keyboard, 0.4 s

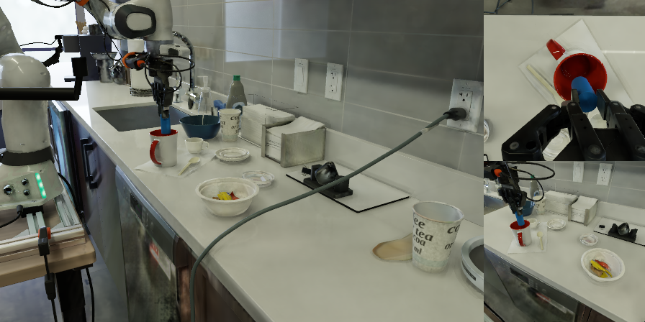R -242 281 1268, 0 100 -1, -50 1 87, 29. Camera 451, 0 33 95, 100 0 0

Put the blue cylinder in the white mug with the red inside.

> f52 s1 x28
